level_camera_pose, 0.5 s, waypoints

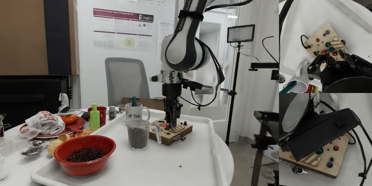R 134 234 652, 4 100 -1, 18 -2 -98, 46. Camera 293, 0 17 99, 100 -2 0
R534559413504600499518498402046

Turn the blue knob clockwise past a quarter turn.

R532558412501600500530500404046
